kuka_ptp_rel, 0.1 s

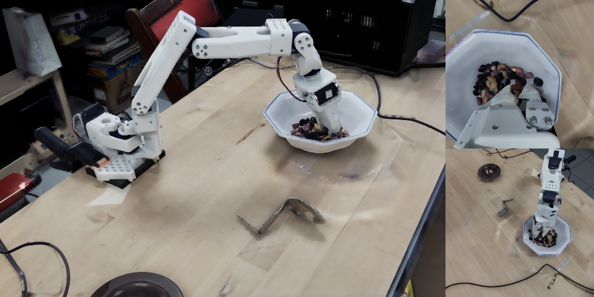R joints -40 38 -32 67 -71, 240 189 44, 24 20 -95, 81 -57 8, 23. Camera 464 -387 430, -49 66 -57, 83 56 -7

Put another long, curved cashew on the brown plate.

PTP_REL {A1 -0.77, A2 0.07, A3 -2.95, A4 3.62, A5 -0.95}
GRIP(21.8)
